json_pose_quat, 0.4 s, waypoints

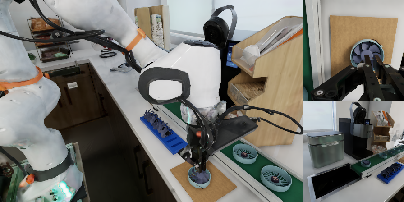R 366 -310 65, 1 -5 -100, -100 5 -1, 8. Camera 95 -566 488, 41 77 -48, 85 -52 -10
{"arm": {"position": [0.366, -0.310, 0.065], "rotation": [0.014, 0.689, -0.724, 0.020], "gripper": 0.008}}

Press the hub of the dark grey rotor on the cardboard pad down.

{"arm": {"position": [0.369, -0.306, 0.042], "rotation": [0.002, 0.694, -0.720, -0.001]}}
